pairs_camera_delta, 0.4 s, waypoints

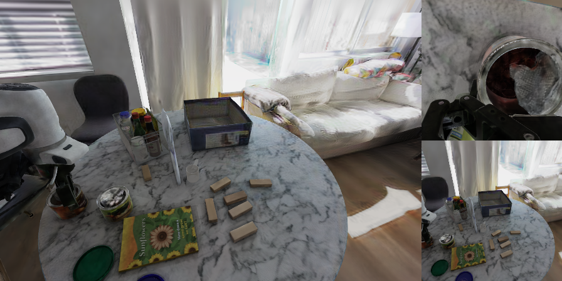R -420 177 560, -7 84 53, -60 -46 66, 88. Camera 504, 1 -82 -57

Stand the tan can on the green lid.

position x=+0 y=-2 z=-2 rotation rx=+0.2 ry=+0.0 rz=-0.3 grip=+1
